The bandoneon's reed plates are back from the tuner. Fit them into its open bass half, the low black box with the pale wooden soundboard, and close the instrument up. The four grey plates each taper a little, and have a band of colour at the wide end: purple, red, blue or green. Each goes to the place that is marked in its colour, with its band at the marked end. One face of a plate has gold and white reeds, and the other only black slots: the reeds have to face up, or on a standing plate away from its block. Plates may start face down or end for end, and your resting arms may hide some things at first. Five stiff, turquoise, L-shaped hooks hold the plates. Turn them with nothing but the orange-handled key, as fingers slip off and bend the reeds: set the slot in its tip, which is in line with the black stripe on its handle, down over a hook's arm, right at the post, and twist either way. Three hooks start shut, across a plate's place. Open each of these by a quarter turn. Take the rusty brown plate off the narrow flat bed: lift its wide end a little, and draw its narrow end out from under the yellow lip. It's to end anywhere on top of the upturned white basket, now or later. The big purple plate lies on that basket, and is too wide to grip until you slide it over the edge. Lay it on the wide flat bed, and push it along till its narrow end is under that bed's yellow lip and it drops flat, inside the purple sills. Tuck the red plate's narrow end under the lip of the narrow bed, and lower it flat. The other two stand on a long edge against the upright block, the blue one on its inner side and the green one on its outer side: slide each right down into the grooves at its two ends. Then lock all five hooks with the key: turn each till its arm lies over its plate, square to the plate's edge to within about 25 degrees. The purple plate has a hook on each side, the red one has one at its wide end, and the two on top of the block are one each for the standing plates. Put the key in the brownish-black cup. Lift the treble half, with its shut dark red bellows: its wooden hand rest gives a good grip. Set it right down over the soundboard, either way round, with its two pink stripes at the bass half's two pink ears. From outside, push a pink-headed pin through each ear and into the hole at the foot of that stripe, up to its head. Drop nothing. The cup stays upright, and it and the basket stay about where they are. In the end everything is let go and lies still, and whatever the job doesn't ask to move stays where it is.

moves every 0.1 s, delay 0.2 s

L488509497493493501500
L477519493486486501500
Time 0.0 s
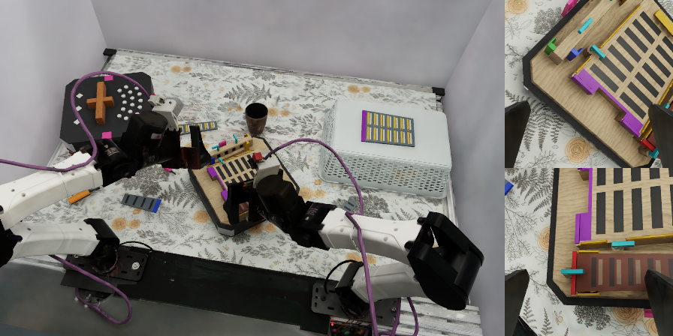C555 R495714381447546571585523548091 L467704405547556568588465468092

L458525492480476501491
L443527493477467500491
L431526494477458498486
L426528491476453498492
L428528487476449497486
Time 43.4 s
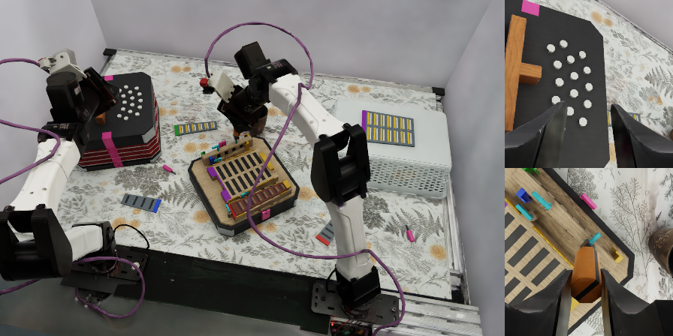C555 R491704429449583523527490596020 L413682442499528596587454514033

R499503502500506501490
R500503503500512502490
R500503503499521504490
R500503503499528504490
R501503504498538505490
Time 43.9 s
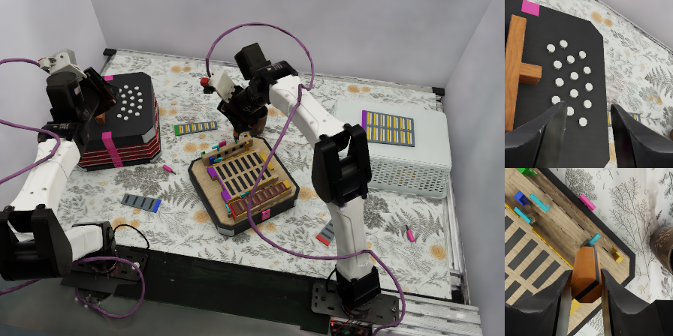C555 R491704429449582527534491594020 L413682442499528596587454514033

R502503504497545506490
R503503504496551508490
R504503504496554509490
R505503503496558510490
R506503502496560511490
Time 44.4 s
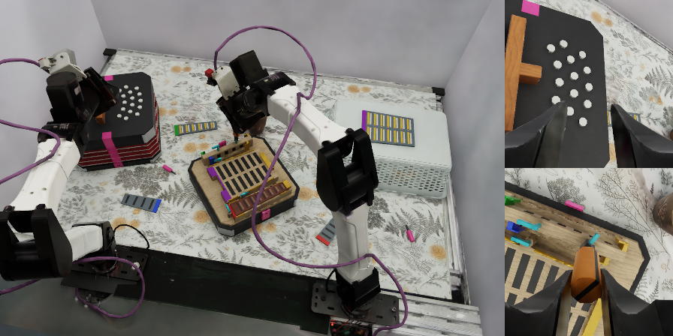C555 R491704429462580546573495568020 L413682442499528596587454514033

R506503502496560512490
R507503501496559512490
R506503500496554511490
R505503500496551510490
R505503499497545509490
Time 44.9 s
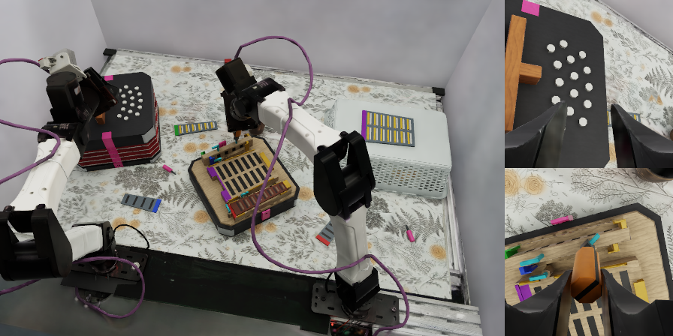C555 R492704429491580560600507506020 L413682442499528596587454514033

R504503498497540508490
R504502498498531507490
R503501499498523505490
R503497498500515504490
R502493498501509503490
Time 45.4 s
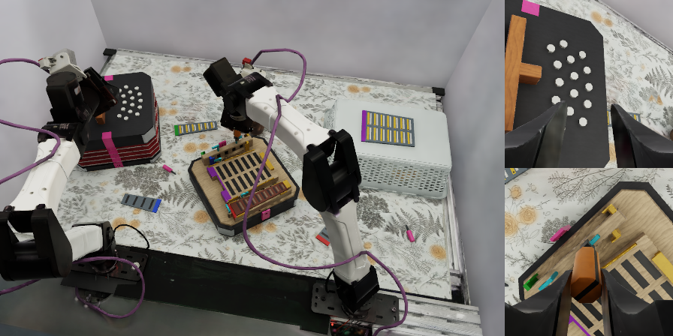C555 R493704429507581558594514469020 L413682442499528596587454514033

R502484498502506502490
R502475498503504502490
R502470498503504502490
R502465498503503502490
R503472498502503501490
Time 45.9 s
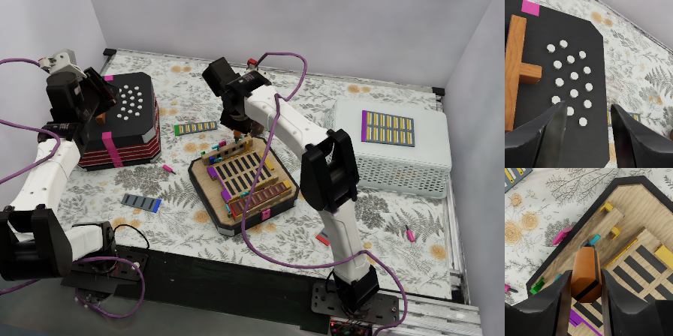C555 R493702429508581558592516465020 L413682442499528596587454514033

R505484495
R506495494498502497490
R506499495498502497490
R505497496499502498490
R504496497
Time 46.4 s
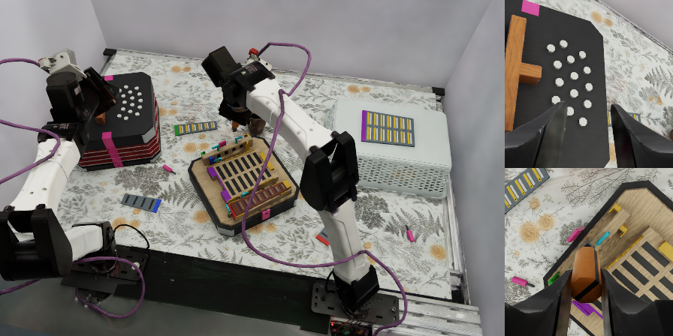C555 R493696429506580559592519464020 L413682442499528596587454514033

R504495498
R503496499
R503497500
R503499500
R502498501
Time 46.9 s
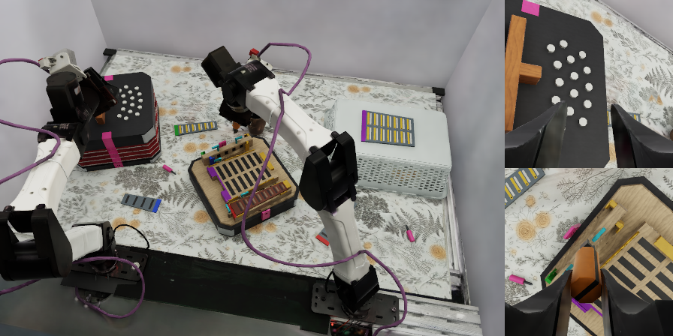C555 R493695428508581558591518463020 L413682442499528596587454514033

R501499501
hold
hold
hold
R511496499501504498508
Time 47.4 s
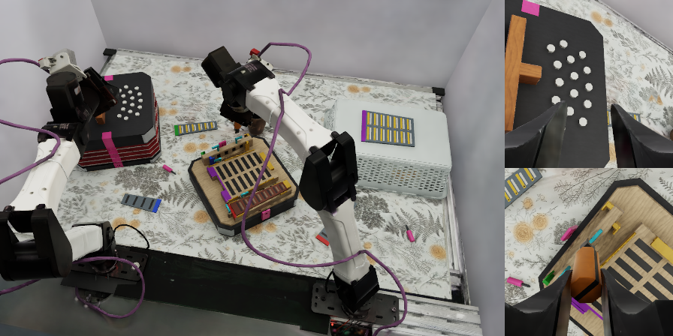C555 R494695428509581559591517463020 L413682442499528596587454514033

R521493497502508496500
R539489492503514494500
R554485486505518493500
R571485474505522492500
R583482468507524492500
R589487462508525491500
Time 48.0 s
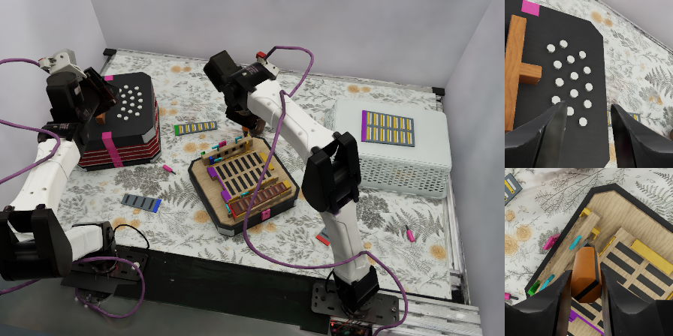C555 R503696425522579558587511452020 L413682442499528596587454514033

R590495458508524489500
R584505455508522488500
R578510456508521488500
R573514457509520489500
R570516458510519489500
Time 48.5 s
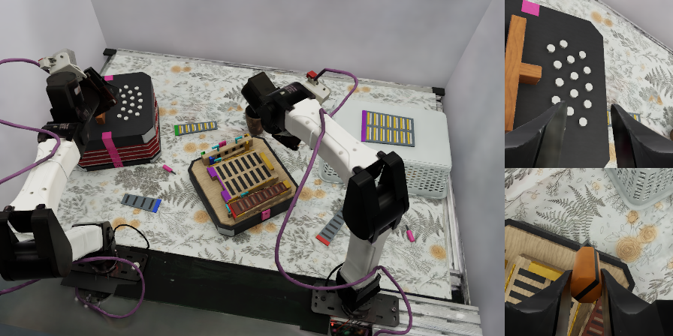C555 R537697406549570553572503430020 L413682442499528596587454514033

R567521455509517489500
R564524454508516489500
R558527454507514489500
R554529455506512489500
R547529460505511490500
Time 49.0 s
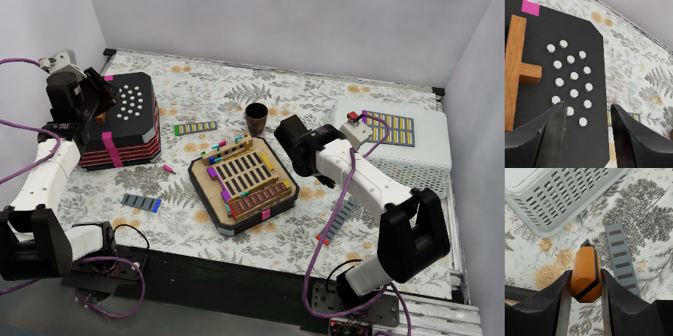C555 R561707387566560546558499419020 L413682442499528596587454514033

R542528464505510491500
R533525474507509493500
R526524481508507494500
R521524485505506494500
R518526486502505494500
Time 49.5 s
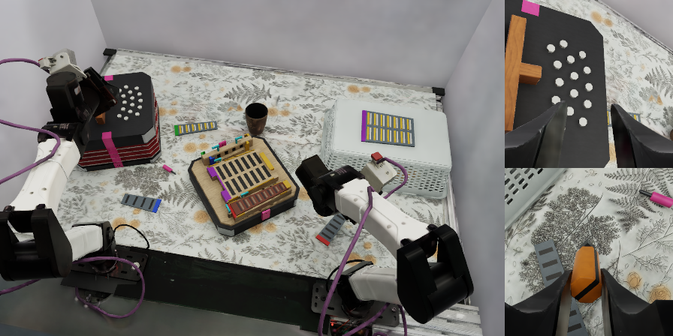C555 R572717375573553543551499414020 L413682442499528596587454514033

R515528489500504495500
R511529492499503495500
R509528495499502496500
R507526498500502497500
R506524498
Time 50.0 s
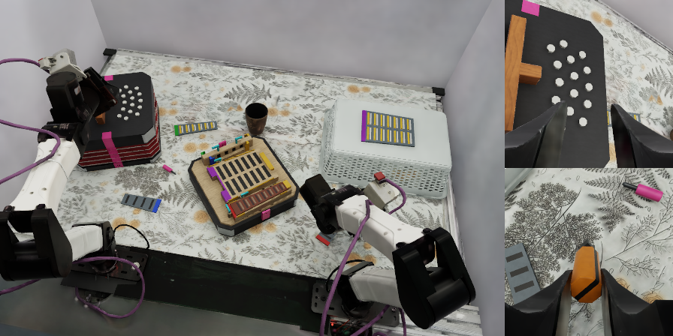C555 R576728372576550541549498413020 L413682442499528596587454514033

R506523498
R504528495
R503531493497501501500
R502528492497501502500
R502524492497501503500
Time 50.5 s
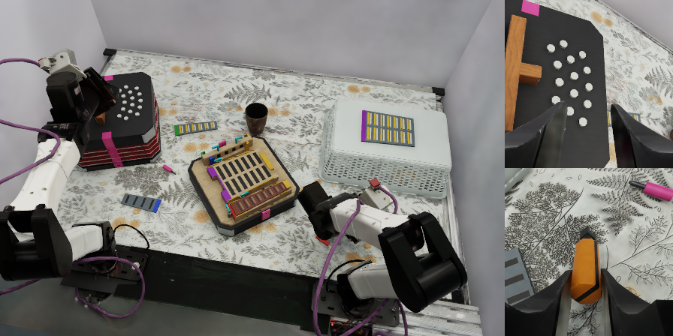C555 R577733374578545543548499412020 L413682442499528596587454514033

R501518492497501503500
R502515492496501502500
R502513491495501502500
R502513491495501502500
R503512490495501502500
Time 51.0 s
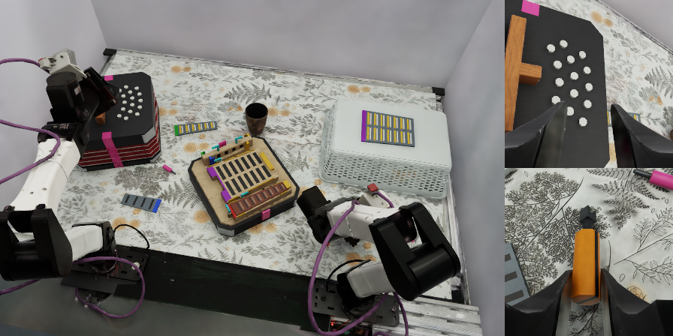C555 R577736374578545543548500412020 L413682442499528596587454514033

R503512490495501502500
R503510490495501502500
R502508492495501501500
R501504495497500500500
R501502496
